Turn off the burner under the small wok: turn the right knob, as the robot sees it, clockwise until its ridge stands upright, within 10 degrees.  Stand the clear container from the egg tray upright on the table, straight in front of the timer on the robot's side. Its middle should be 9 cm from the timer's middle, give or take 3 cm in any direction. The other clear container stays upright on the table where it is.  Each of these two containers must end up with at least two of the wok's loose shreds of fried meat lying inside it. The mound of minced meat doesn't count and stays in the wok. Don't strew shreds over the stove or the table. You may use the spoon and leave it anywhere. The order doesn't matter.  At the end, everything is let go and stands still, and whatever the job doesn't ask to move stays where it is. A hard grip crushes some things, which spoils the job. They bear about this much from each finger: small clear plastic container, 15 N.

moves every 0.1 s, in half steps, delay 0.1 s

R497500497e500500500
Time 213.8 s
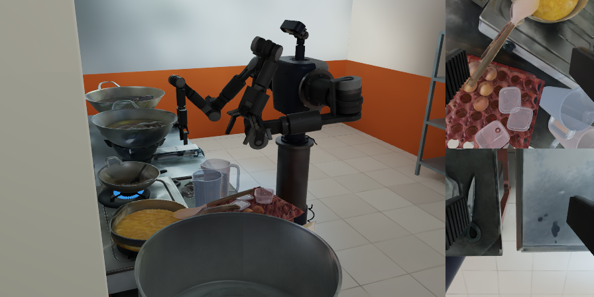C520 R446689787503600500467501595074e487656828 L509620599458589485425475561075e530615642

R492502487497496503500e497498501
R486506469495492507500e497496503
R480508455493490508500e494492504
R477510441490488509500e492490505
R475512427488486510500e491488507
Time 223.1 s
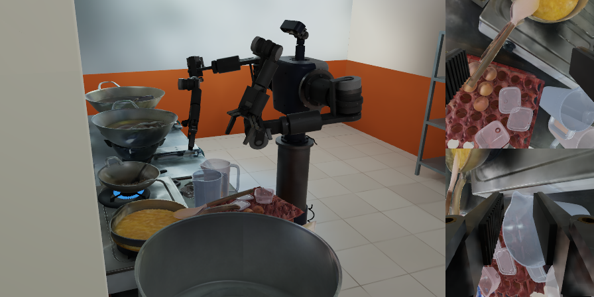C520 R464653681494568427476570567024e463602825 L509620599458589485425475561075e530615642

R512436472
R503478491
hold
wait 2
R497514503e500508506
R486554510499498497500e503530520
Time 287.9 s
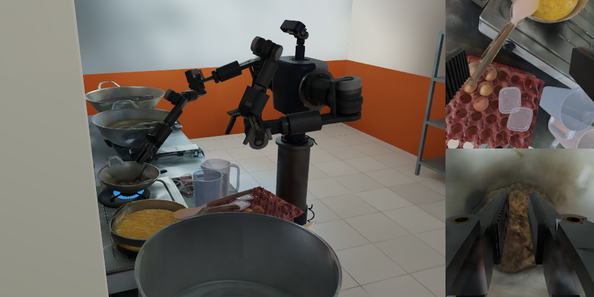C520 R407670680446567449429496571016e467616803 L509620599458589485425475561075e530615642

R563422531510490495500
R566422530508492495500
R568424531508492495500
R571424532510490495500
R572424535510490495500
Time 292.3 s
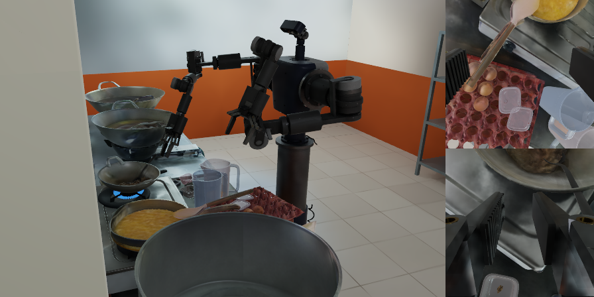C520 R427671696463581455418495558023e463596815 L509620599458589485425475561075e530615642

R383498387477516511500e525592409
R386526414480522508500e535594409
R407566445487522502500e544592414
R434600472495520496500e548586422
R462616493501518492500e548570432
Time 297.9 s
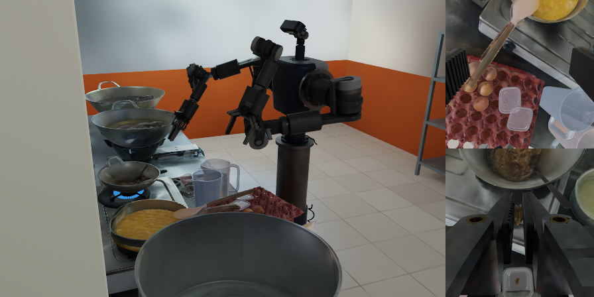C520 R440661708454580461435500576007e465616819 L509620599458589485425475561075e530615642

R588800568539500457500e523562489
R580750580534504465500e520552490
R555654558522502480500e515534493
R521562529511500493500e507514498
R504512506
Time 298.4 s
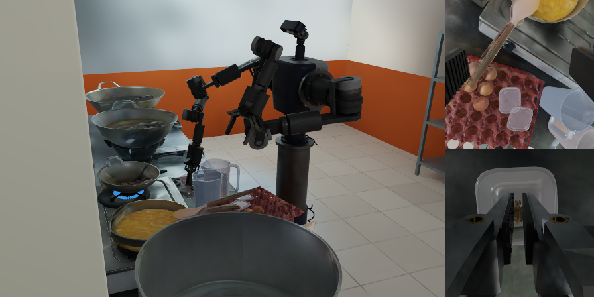C520 R457720723481597485436499577007e470628817 L509620599458589485425475561075e530615642

hold
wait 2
R500512500
R499524502
R501528503
R501530503
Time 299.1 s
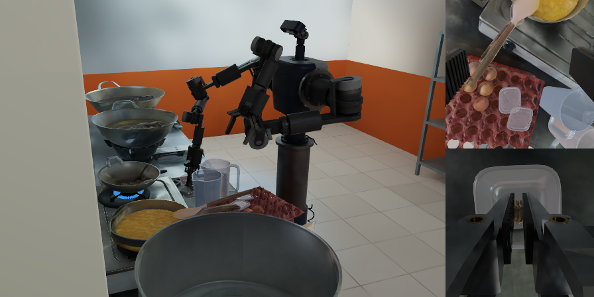C520 R456723723481597484436499576007e470629816 L509620599458589485425475561075e530615642

R501530503
R501522504
R501508503500500500514
R500498500500500500513
R500488500500500500510
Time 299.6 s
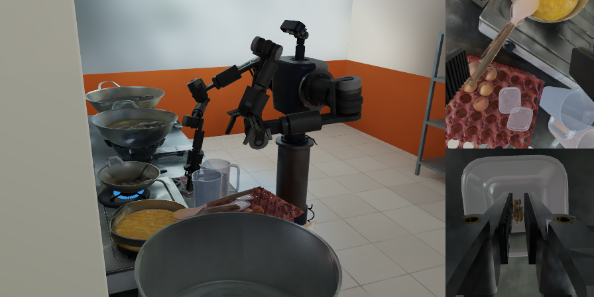C520 R456728723481597485435499576013e471631817 L509620599458589485425475561075e530615642

R497480501
R496452501
R496426499
R494404504497500501540
R496394511497500501540
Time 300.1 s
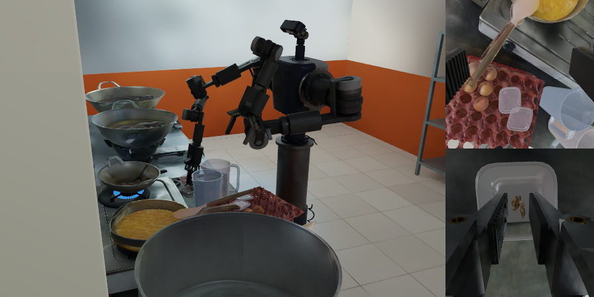C520 R457717724482597485435499576023e469626817 L509620599458589485425475561075e530615642

R494390517499500502540
R494392517499500502526
R493436508499500502515
R494478500499500502507
hold
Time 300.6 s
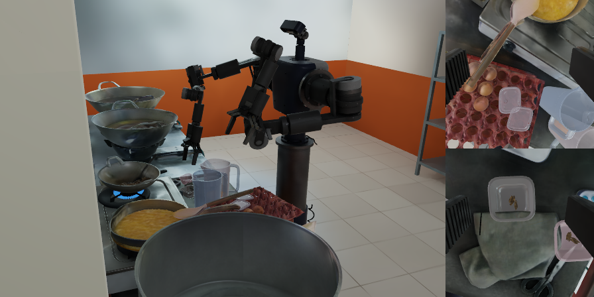C520 R456694727481597484435500576072e465614821 L509620599458589485425475561075e530615642

hold
hold
hold
hold
hold
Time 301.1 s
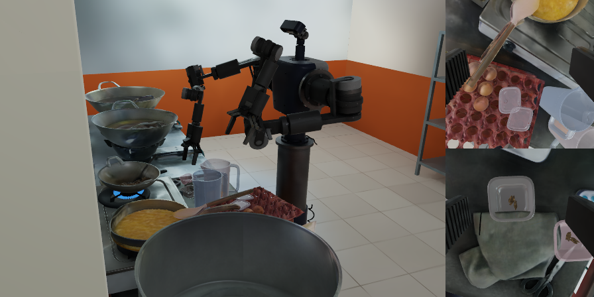C520 R456694727481597484435500576072e465614821 L509620599458589485425475561075e530615642

hold
hold
hold
hold
hold
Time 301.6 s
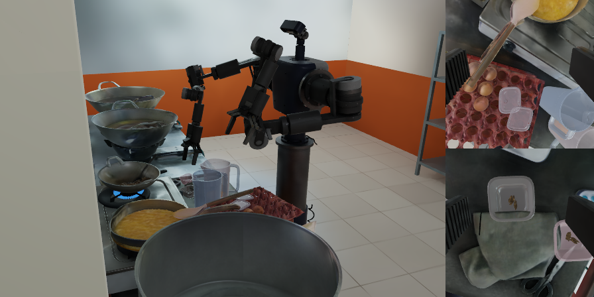C520 R456694727481597484435500576072e465614821 L509620599458589485425475561075e530615642

hold
hold
hold
hold
hold
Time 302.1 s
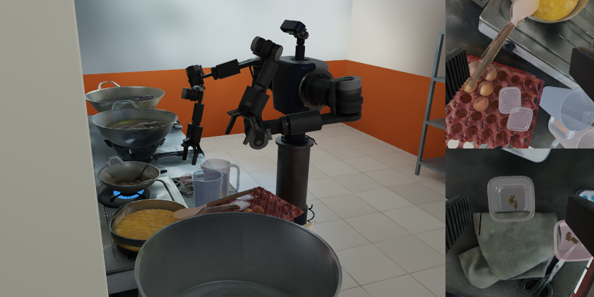C520 R456694727481597484435500576072e465614821 L509620599458589485425475561075e530615642

done
